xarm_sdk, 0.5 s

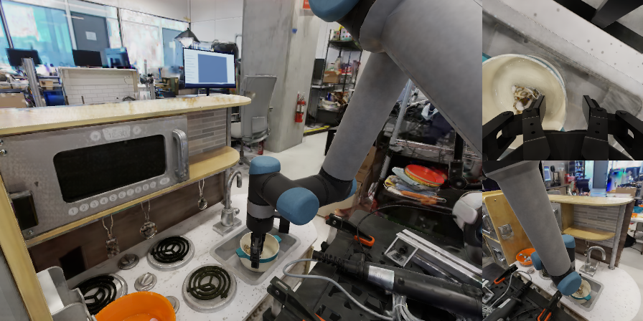R 543 -49 65, 0 0 -100, -50 87 0, 46. Camera 234 393 572, 61 -70 -37, -74 -67 5
arm.set_servo_cartesian([543.1, -49.4, 64.9, -179.9, -0.1, -150.2])
arm.set_gripper_position(460)

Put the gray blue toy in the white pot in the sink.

arm.set_servo_cartesian([543.7, -49.3, 91.2, -180.0, -0.1, -150.2])
arm.set_gripper_position(458)
